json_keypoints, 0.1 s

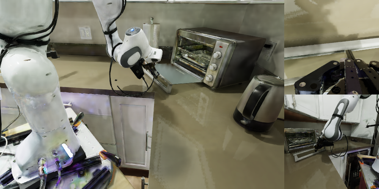R 597 69 43, 55 6 -83, 22 95 22, 0. Camera -17 -488 425, 57 63 -53, 75 -67 1
{"arm": {"points": [530.5, 61.5, 142.6, 594.4, 59.5, 40.6, 598.9, 78.5, 45.0]}}

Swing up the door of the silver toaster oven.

{"arm": {"points": [532.7, 62.7, 155.6, 596.8, 59.8, 53.7, 601.0, 79.4, 57.9]}}
